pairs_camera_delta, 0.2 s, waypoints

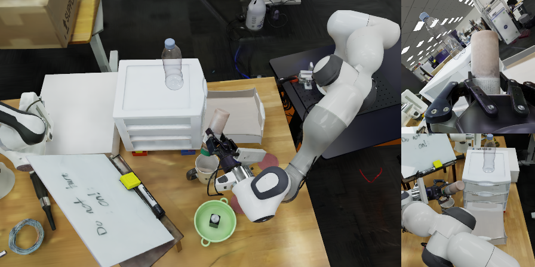R 48 -4 1155, -42 -77 47, 69 7 72, 51. Camera 1255, 0 -52 -86

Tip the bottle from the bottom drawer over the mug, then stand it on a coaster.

position x=+0 y=+0 z=+0 rotation rx=+0.0 ry=-0.1 rz=-0.1 grip=-40
